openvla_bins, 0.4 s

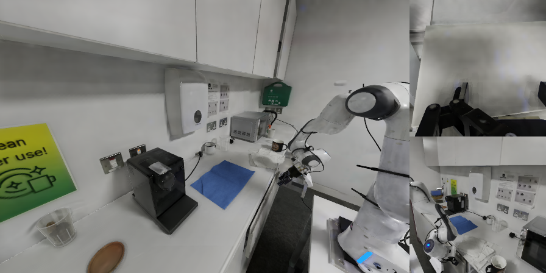R 533 328 926, -53 68 50, -56 15 -81, 88. Camera 544, 0 -93 -36

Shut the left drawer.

122 126 133 128 128 128 255
